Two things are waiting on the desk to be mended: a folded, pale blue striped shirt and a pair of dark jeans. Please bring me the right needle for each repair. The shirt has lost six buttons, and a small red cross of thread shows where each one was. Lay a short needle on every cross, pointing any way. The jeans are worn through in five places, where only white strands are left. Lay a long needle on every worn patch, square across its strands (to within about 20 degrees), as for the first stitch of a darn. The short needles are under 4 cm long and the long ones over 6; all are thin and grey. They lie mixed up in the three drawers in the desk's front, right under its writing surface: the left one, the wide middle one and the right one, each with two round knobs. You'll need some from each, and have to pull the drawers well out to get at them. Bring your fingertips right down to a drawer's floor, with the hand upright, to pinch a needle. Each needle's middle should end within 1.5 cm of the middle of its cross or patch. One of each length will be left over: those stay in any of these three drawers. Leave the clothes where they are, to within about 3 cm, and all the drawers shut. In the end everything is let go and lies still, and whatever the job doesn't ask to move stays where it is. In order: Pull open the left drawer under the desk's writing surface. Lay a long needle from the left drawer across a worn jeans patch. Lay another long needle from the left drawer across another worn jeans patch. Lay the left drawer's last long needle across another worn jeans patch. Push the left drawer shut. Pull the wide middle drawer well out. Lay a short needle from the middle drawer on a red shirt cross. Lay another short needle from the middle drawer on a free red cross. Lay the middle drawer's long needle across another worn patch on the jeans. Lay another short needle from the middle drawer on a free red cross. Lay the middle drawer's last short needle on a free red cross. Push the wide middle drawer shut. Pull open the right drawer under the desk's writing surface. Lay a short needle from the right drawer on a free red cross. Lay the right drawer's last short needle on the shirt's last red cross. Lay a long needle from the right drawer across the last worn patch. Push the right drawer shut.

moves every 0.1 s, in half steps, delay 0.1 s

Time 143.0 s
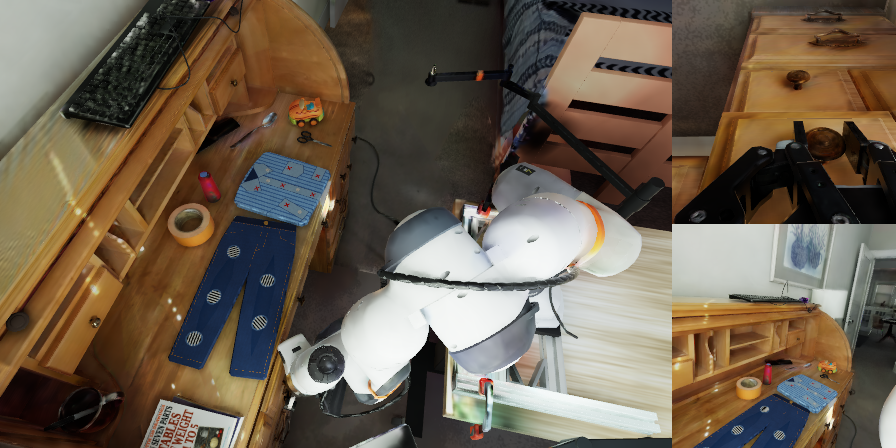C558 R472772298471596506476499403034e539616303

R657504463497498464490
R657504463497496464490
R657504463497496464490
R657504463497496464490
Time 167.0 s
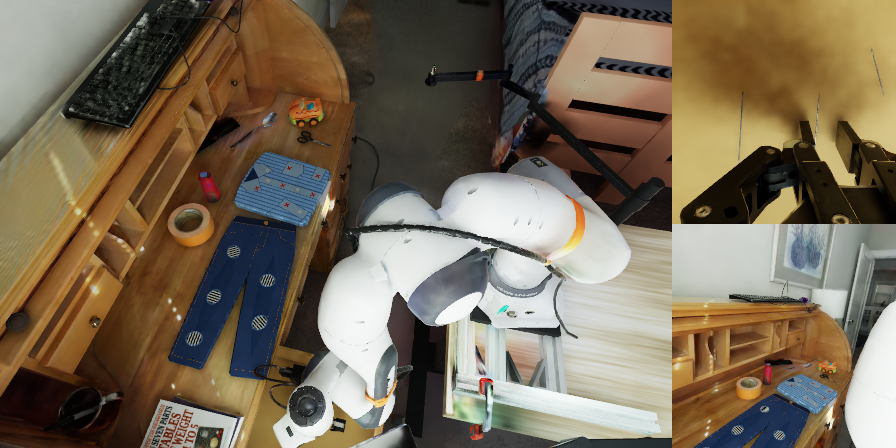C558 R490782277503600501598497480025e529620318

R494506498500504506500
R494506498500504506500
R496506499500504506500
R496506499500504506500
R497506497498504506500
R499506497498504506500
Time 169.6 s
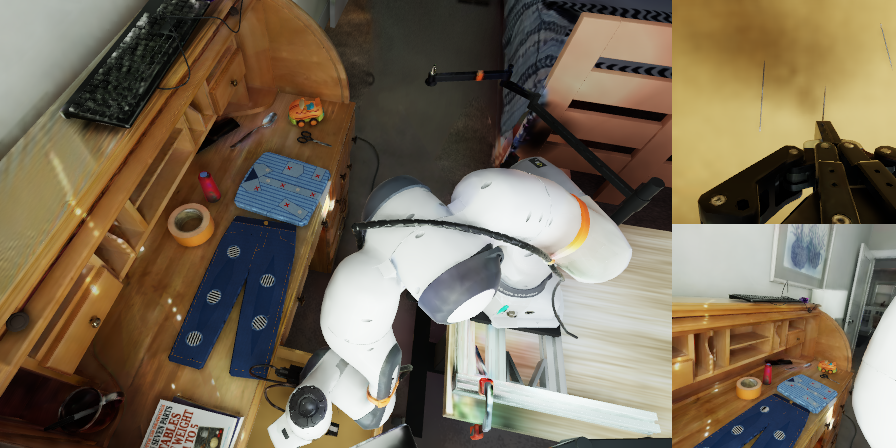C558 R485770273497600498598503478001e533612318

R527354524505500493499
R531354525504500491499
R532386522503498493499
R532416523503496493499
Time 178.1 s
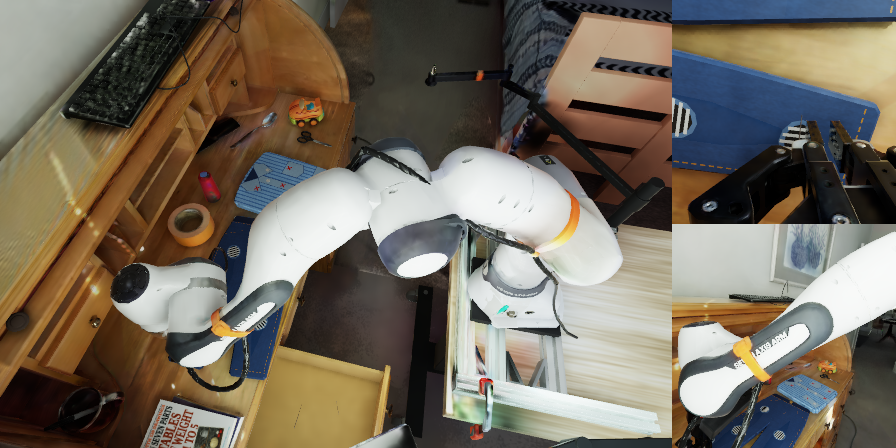C558 R422733314501600501496501400014e527614334

R622488475501472503500
R622486475503470503500
R622484475503470503500
R622484475500470504500
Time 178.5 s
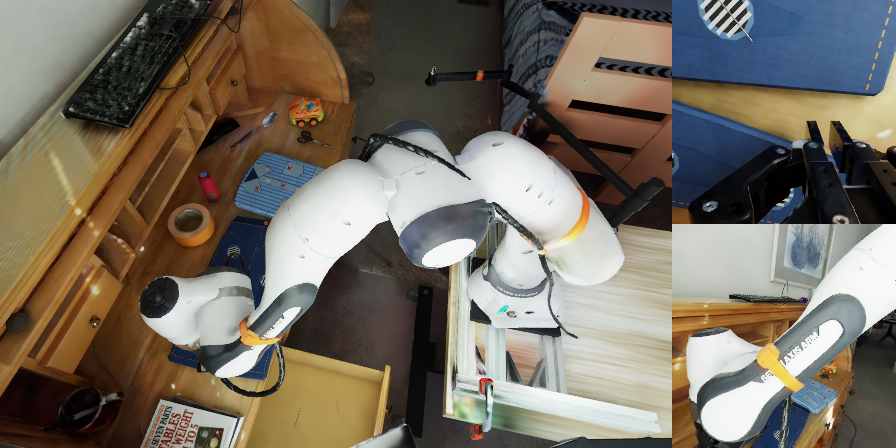C558 R434733310501600502505502400014e531605333

R621484473500470504500
R620484475500470504500
R620484475500470504500
R618484474500470504500
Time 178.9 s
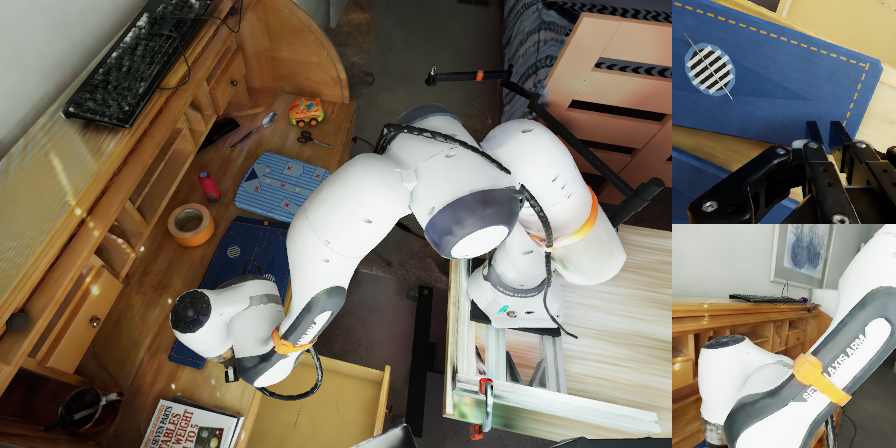C558 R447733306501600504516503401014e537597332

R618486474500470504500
R616494473500470504500
R613502470499470504500
R605516469499468504506
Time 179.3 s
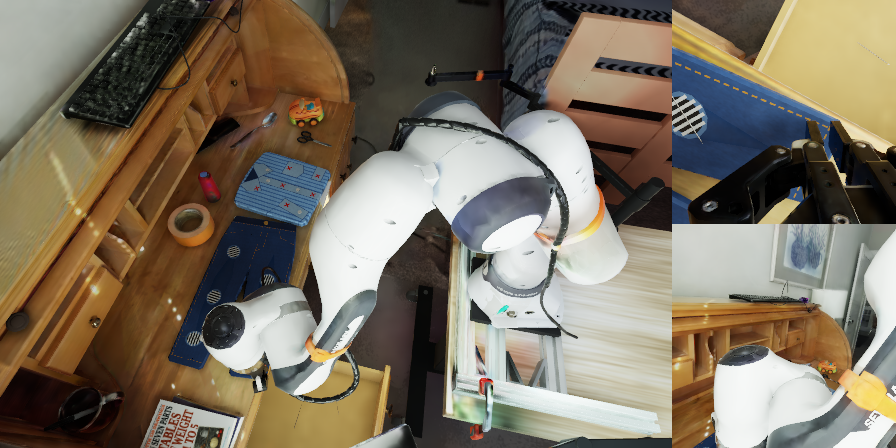C558 R460734301501600505526505404014e542592330

R599528468499468504506
R586542468497468503508
R577552468497468503500
R565562466495468502508
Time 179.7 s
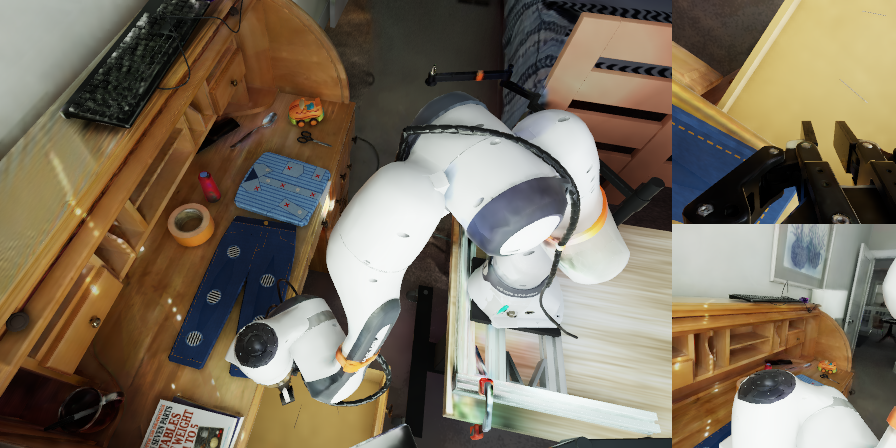C558 R473740296501600506539505408025e543591328

R557572465495470502505
R550580462495472502507
R542584459494472504500
R528586457492476503500
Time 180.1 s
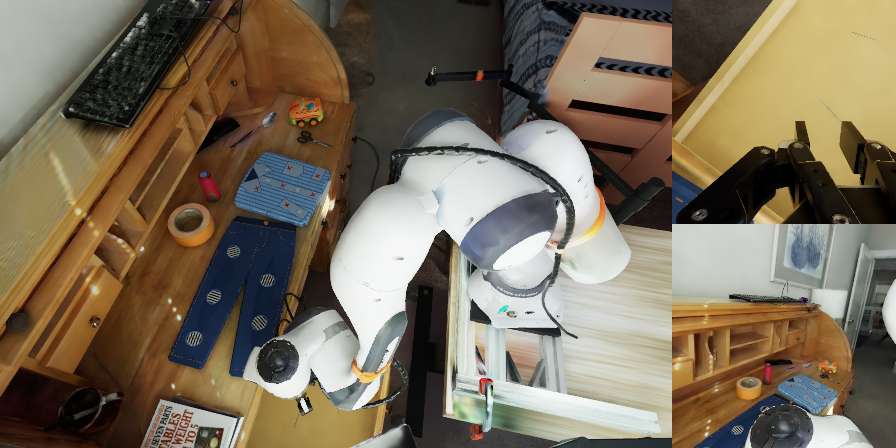C558 R480751292501600505548504412033e540596324

R513586456492478503500
R492586456493482501500
R475584454493484501500
R465584452492488503500
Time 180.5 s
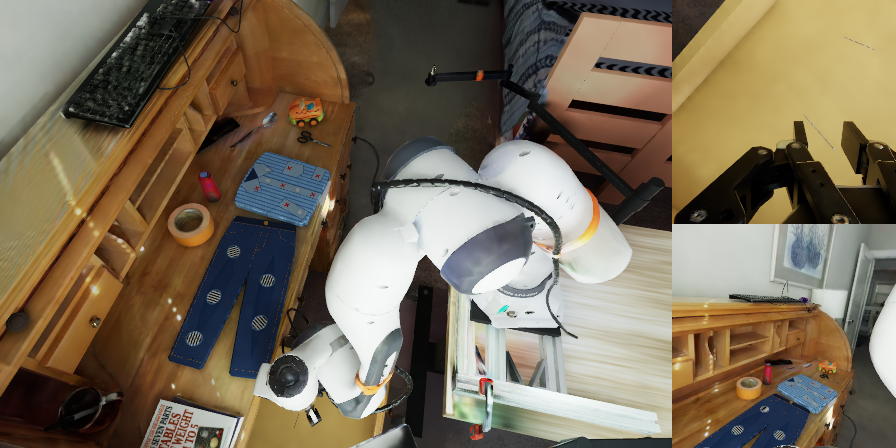C558 R481763287502600504553502415033e536605321

R465578452492490503500
R471564458492490503500
R482556465492490503500
R490548472492492503500
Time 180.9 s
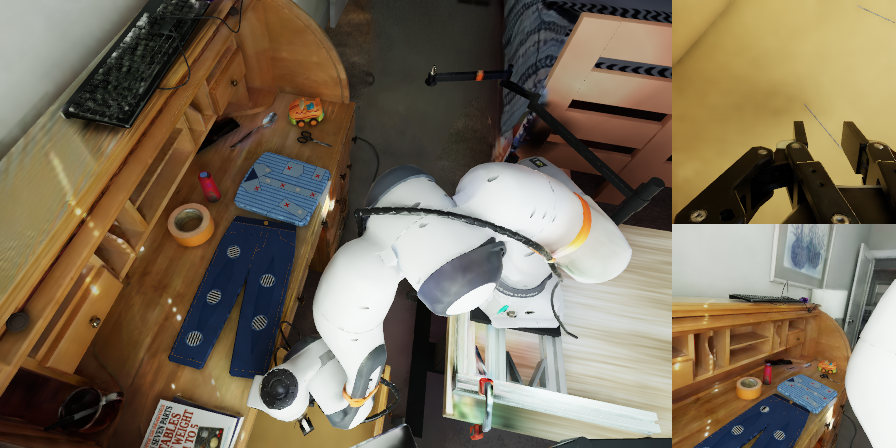C558 R476773284501600503554502416033e531614319

R495542474495492502500
R498536478494492504500
R498530478494492504500
R499524480494492504500
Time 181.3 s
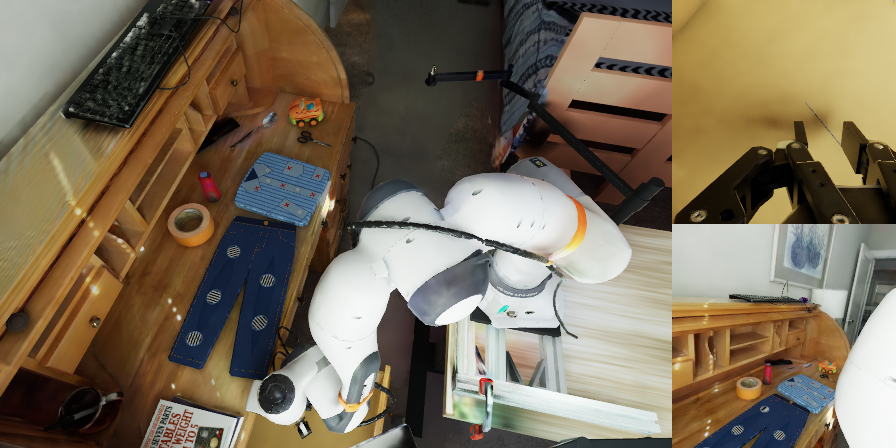C558 R475779283502600503554501416033e529620318

R501520481494492504500
R500518483494492504500
R502516484494492504500
R502514484494492504500
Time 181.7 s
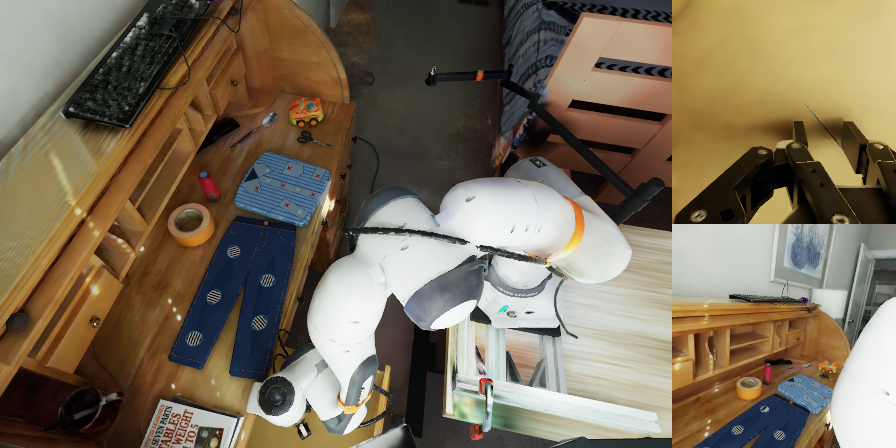C558 R475781282502600503554501416033e529623317

R502512484494492504500
R502510484494492504500
R500500500500500500500
R500500500
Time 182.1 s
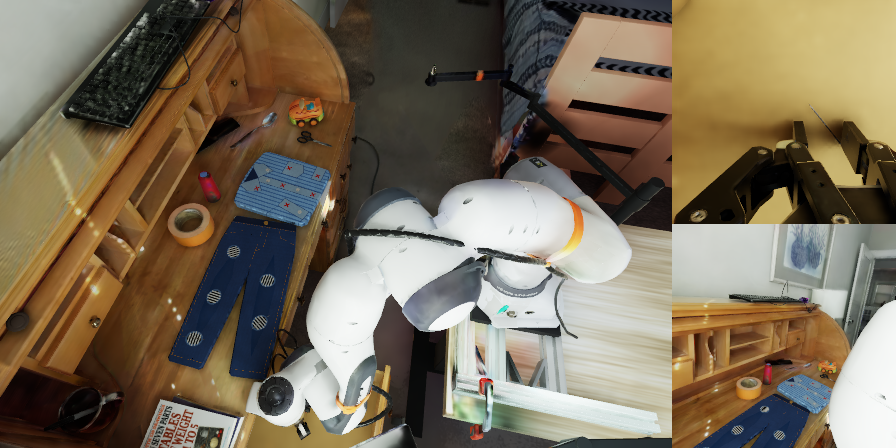C558 R474782283502600503554501416033e528624317

hold
R505500498
R509500495
R509500493
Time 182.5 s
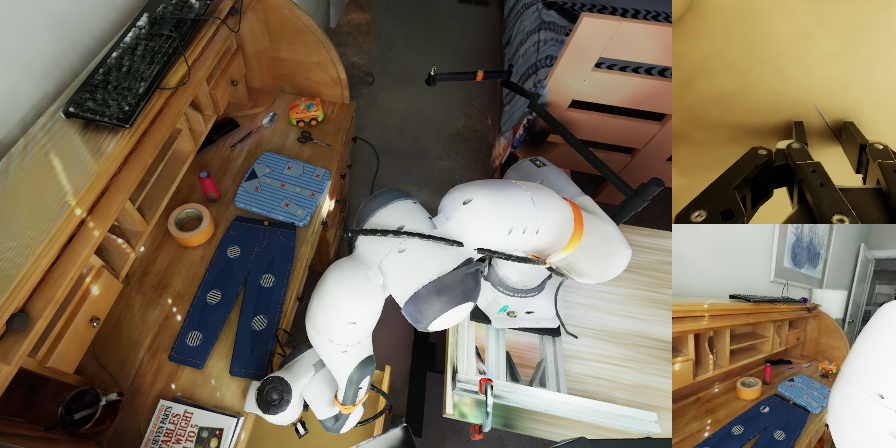C558 R474782283501600503554502416033e528624317

R509500493
R513488490497502501500
R515476489496504500500
R516476487494506504500
R517474490493508506500
R513478494493506506500
R512484496496504505500
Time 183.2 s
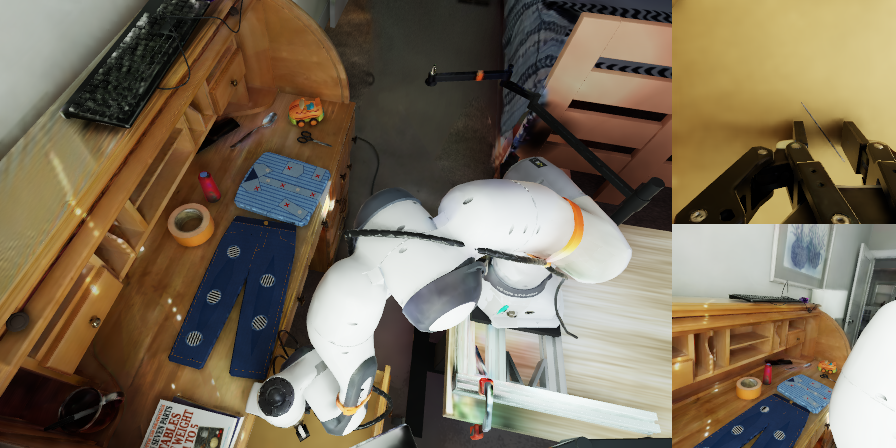C558 R475782282501600502552501415033e528624317

R509488499
R507490499
R504494500
R504496500
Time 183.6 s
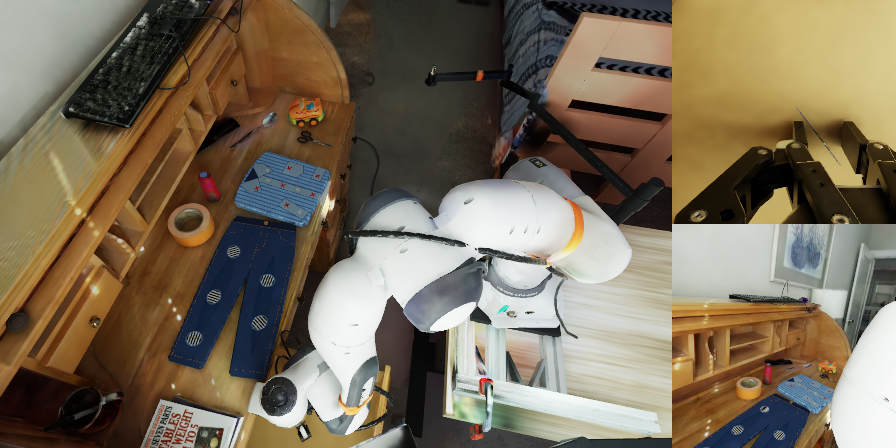C558 R476782281501600502551501414033e529623317

R503500499
R503504499
R501506498
R501508498
R501508498
R501506498
R501506498
R501506498
R502506501
R504506501
R504506501
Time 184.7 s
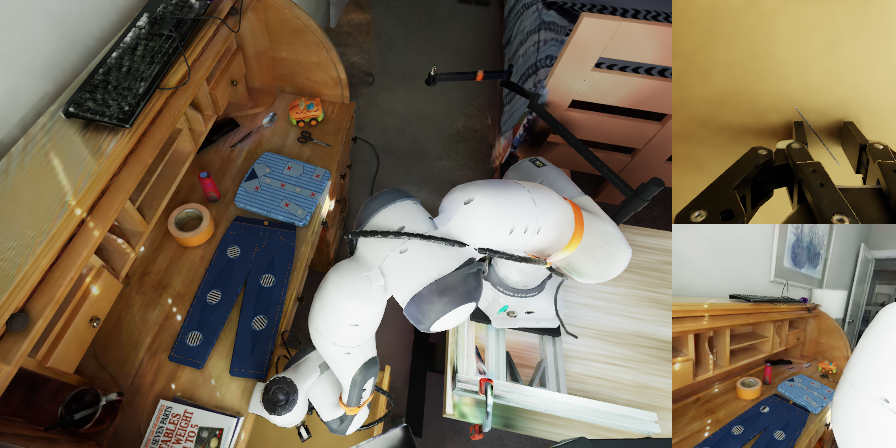C558 R475782281500600501551500414033e529623317

R503506503
R505506504
R505506504
R505506504
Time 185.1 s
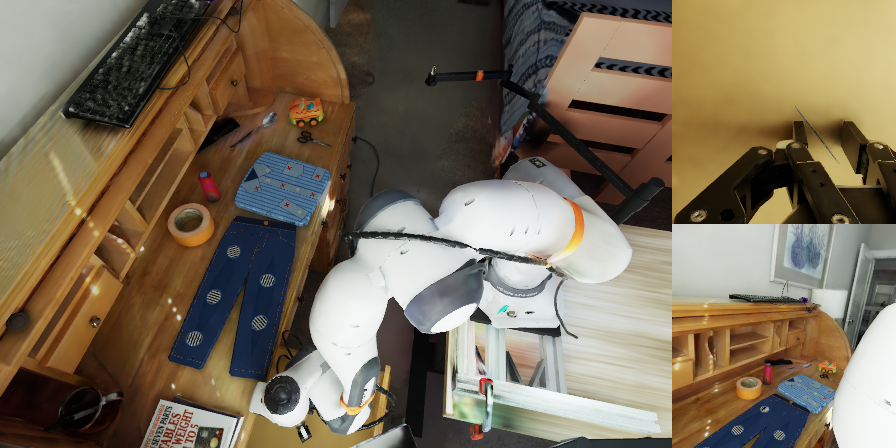C558 R475782281499600500551500414033e529623316

R505506504
R505506504
R505504504500500500493
R505502504500500500493
R505502504500500500469
R503504508500502500474
R503506508500502500477
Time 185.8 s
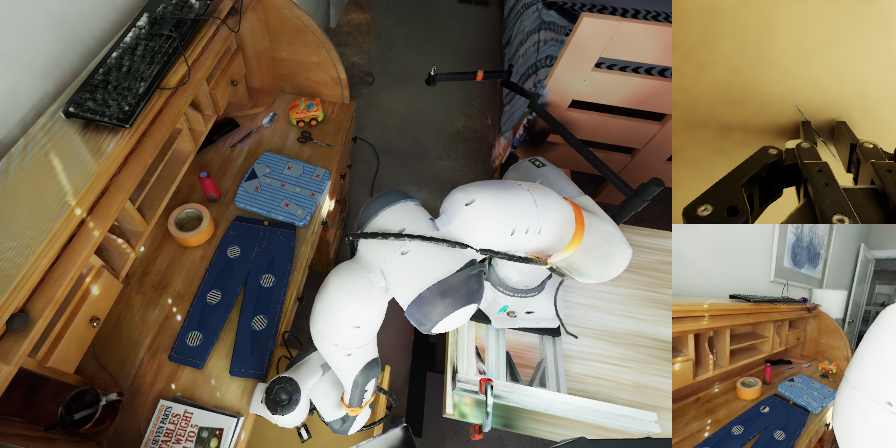C558 R475782280499600500551500414013e529623316

R504506510500500500487
R502506512
R502506512
R502490512
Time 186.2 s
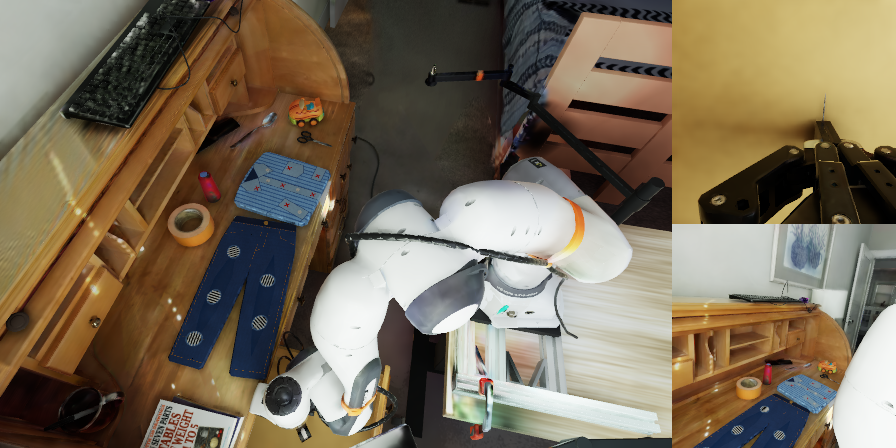C558 R476782280499600500551500414000e529623316

R502476512
R510434517
R521390523
R528350526501500498500
R534322529
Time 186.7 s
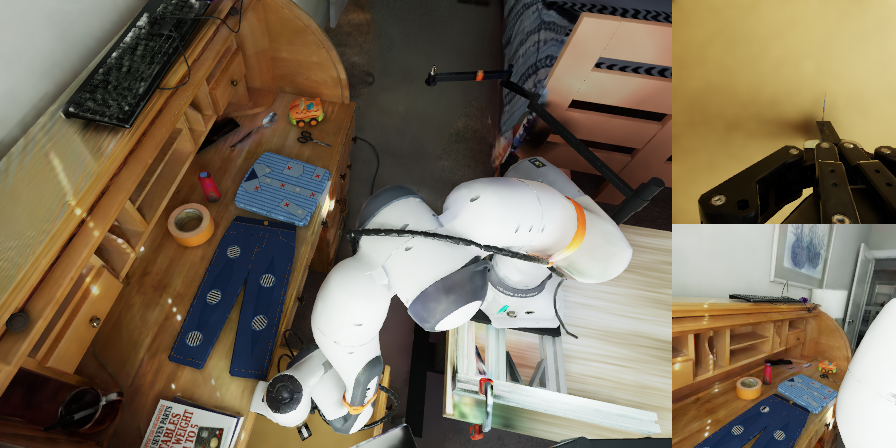C558 R476778281498600500551500414000e530619317

R534354529
R545354533501500492500
R551354533501498492500
R545386529501498492500
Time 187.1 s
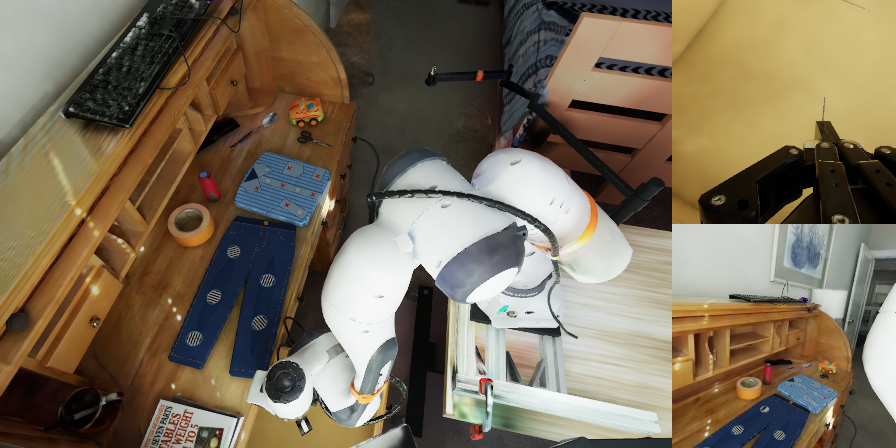C558 R478758283497600499549500413000e537603321

R535416525502496494500
R530446523502496494500
R526468517502494494500
R520478514500494494500
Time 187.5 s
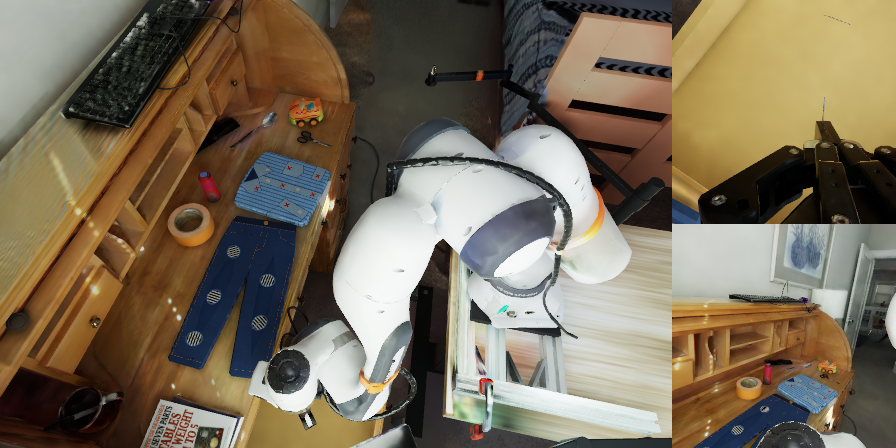C558 R480750284498600499549501413000e541595324

R514478512500494494500
R511476511500496496500
R505478509
R504486506
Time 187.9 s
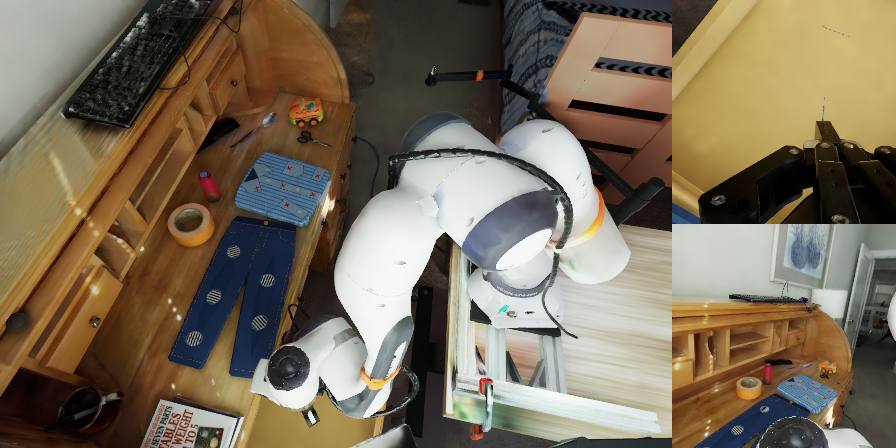C558 R482748285500600499550499414000e541594325

R504494501
hold
R499506497
R497506497
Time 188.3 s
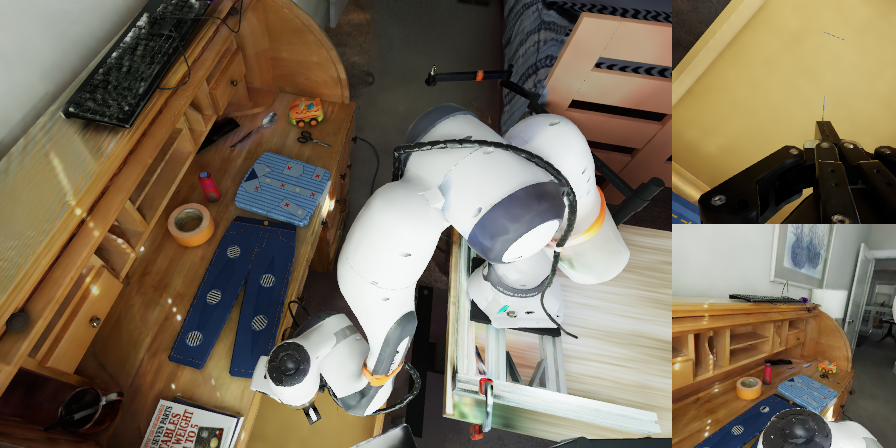C558 R483746286500600499551499414000e543592327

R496506499
R496506499
R496506499
R496506499
R496506499
R496506499
R480464513500490500500
R462422530500482500500
R444394549500474500500
R436378563500472500500
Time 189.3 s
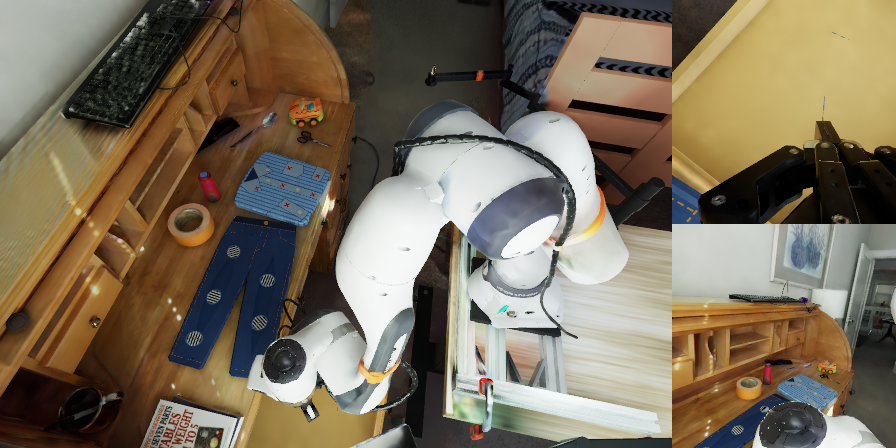C558 R479742288501600499556499417000e544590330

R435396571500472500500
R440422571500474500500
R441456567500476500500
R441480562501478498500
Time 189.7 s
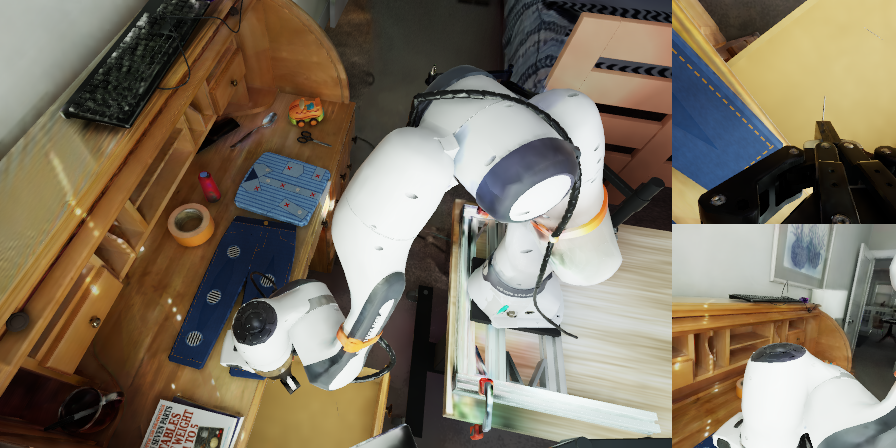C558 R469729298500600499566499425000e546585337

R438494559501480498500
R434502558501480498500
R428508555498480499500
R426512557498480499500
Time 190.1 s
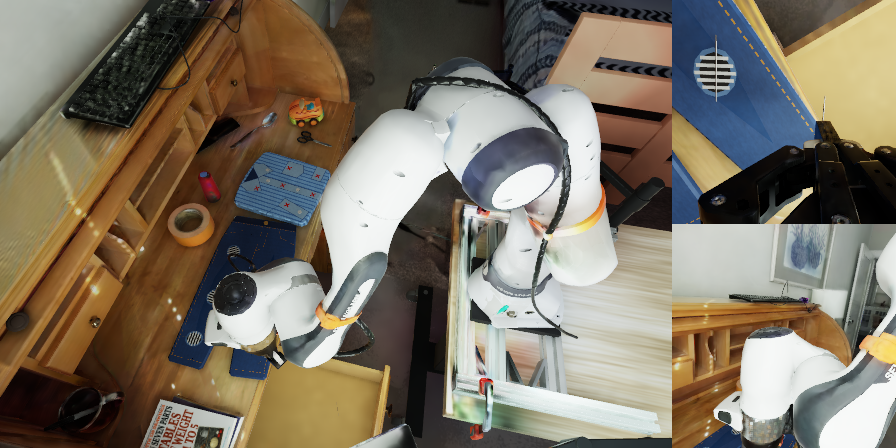C558 R460727310500600499574500433000e544587342

R423512558498480499500
R423512558501480498500
R421510557501480498500
R421510557500480500500
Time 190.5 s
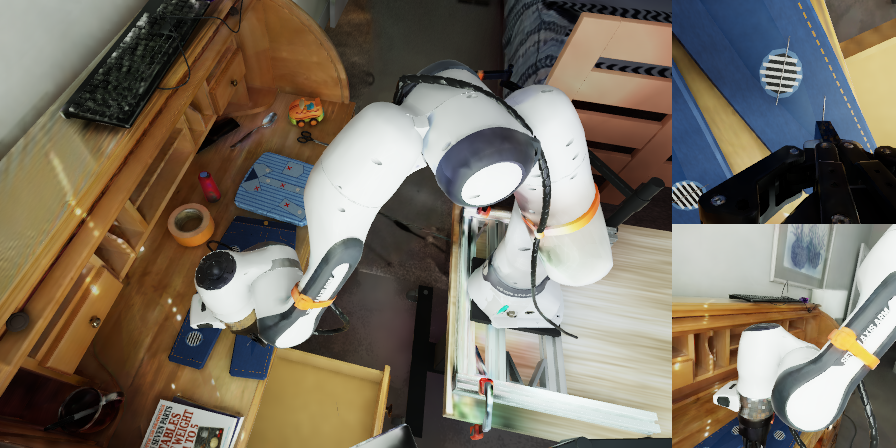C558 R451729320500600499580499440000e540591346

R419510558500478500500
R419512562500478500500
R417512562502480501500
R416512564502480501500
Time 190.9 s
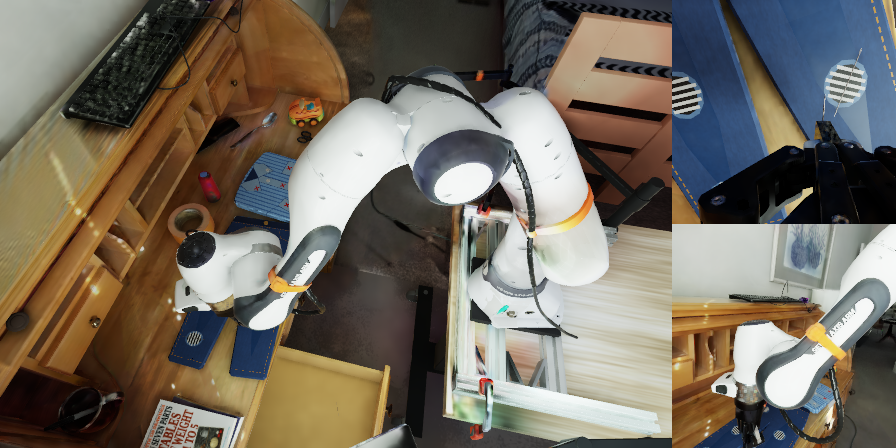C558 R442729328500600498585499447000e536595349

R417512562502480501500
R416512564503478499500
R435510545503484499500
R439510540502486501500
